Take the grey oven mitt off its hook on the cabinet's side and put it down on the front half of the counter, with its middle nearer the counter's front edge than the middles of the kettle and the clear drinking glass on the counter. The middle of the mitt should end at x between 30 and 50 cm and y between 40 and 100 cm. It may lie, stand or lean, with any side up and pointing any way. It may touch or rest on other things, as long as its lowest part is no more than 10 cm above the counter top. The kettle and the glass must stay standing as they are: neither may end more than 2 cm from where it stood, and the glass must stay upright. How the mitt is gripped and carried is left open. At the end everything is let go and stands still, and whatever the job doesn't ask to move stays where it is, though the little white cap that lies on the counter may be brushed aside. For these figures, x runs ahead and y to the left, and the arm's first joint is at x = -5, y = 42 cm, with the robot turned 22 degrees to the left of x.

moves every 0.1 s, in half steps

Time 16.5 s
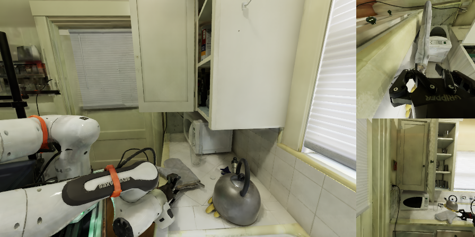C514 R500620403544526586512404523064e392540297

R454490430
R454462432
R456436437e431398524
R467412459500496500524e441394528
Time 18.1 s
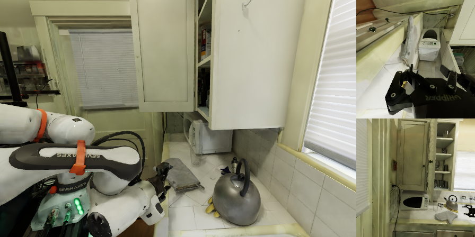C514 R492600390543526587513403522088e374517303

R502502496
hold
hold
hold
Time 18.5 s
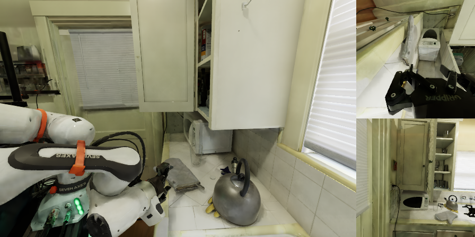C514 R492600390543525587512403523088e374517303

hold
hold
hold
hold
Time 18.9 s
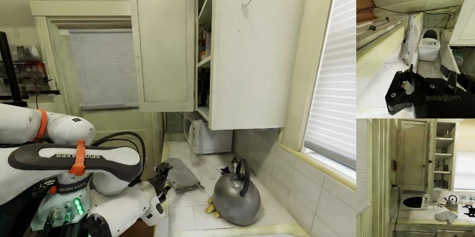C514 R492600390543525587512403523088e374517303

hold
hold
hold
hold
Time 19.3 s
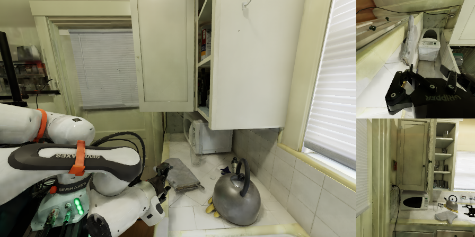C514 R492600390543525587512403523088e374517303

hold
hold
hold
hold
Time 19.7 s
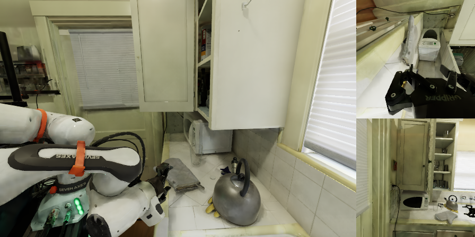C514 R492600390543525587512403523088e374517303

hold
hold
hold
hold
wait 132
done
